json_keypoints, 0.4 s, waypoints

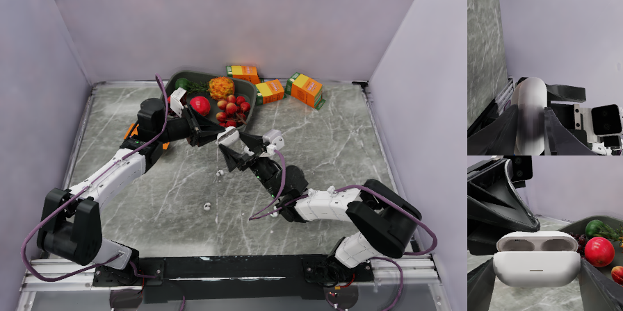R 292 2 266, 71 61 35, 68 -73 -12, 68. L 322 38 272, 41 -90 -17, -3 -19 98, 22. Camera -191 15 961, 53 -2 -85, -2 -100 1
{"right": {"points": [206.5, -71.3, 223.5, 261.8, 33.7, 271.2, 321.8, -30.4, 260.8]}, "left": {"points": [273.0, 146.0, 292.3, 321.1, 34.1, 293.0, 322.3, 42.2, 252.0]}}

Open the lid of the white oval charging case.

{"right": {"points": [206.6, -71.4, 223.8, 276.0, 18.5, 269.3, 308.1, -16.0, 263.6]}, "left": {"points": [276.3, 148.5, 269.0, 329.6, 40.3, 281.9, 319.7, 37.1, 248.5]}}
